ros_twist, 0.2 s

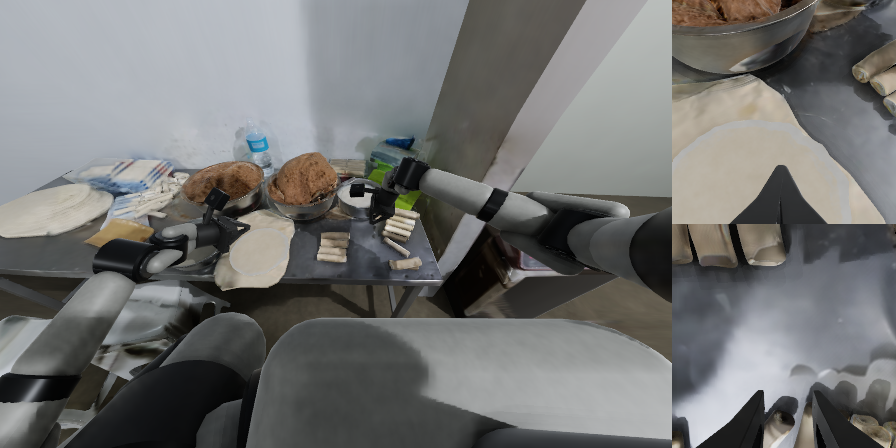R 533 -59 100, 6 25 -97, 98 -19 1, 23. L 439 314 158, 69 -50 -53, -59 -81 1, 0. Base. Camera 63 61 565, 69 0 -72, 0 -100 0

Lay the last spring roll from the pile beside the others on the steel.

right_twist: {linear: {x: 0.137, y: -0.209, z: 0.031}, angular: {x: 0.03, y: 0.01, z: -0.32}}
right_gripper: {position: 0.023}
left_twist: {linear: {x: 0.000, y: 0.000, z: 0.000}, angular: {x: 0.00, y: 0.00, z: 0.00}}
left_gripper: {position: 0.000}
cmd_vel: {linear: {x: 0.000, y: 0.000}, angular: {z: 0.00}}
